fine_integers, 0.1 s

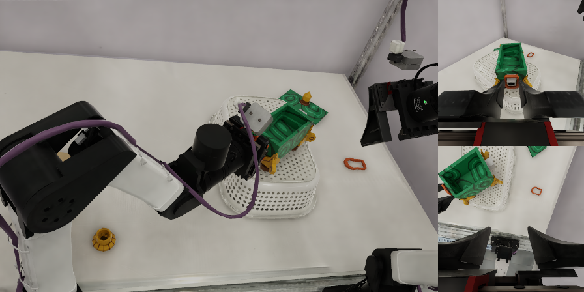R 219 -300 267, 56 11 -82, 18 -98 0, 90. L 273 -81 174, 62 -78 -2, -78 -62 -2, 34. Camera -249 190 731, 66 -24 -71, -15 -97 19
21869,-30016,26664,-29317,-2689,-9231,9038,27254,-8114,17441,16985,-8395,16812,3365

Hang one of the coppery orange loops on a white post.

21864,-30015,26650,-29317,-2688,-9226,9060,27249,-8120,17370,17013,-8233,16817,0
